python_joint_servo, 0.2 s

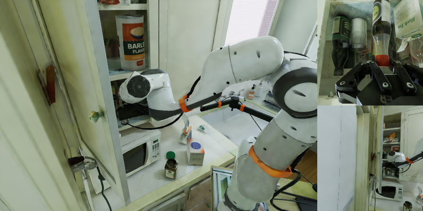R joints -11 -17 1 -130 -70 143 91, 583 -194 554, 52 -67 -52, 79 61 2, 30. Camera 234 466 940, 21 -83 -51, -97 -24 0
arm.servo_j([-0.194, -0.290, 0.009, -2.273, -1.224, 2.501, 1.586])
arm.gripper.move(0.030)

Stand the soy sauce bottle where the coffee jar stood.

arm.servo_j([-0.187, -0.342, 0.002, -2.306, -1.184, 2.491, 1.525])
arm.gripper.move(0.000)
